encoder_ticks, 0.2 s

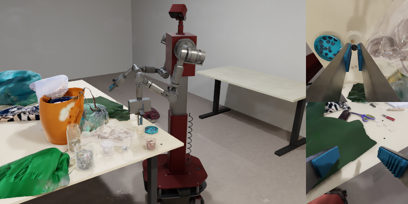R joints 115 -87 72 77 -6 -53 -158, 525 -376 108, 76 0 -65, 0 -100 0, 74. L joints -100 -98 101 -111 7 122 -114, 316 363 90, 0 0 -100, 96 27 0, 12. Torso joints 305. Base. Head 51 47. Camera 432 2017 843, -11 -93 -34, -99 12 0
3353,1059,2866,2926,1977,1443,246,74,912,929,3197,783,2133,3441,752,12,305,0,0,2048,2627,2582

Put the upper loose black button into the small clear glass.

3353,1059,2866,2926,1977,1443,246,74,924,931,3197,798,2131,3414,752,5,305,0,0,2048,2626,2582
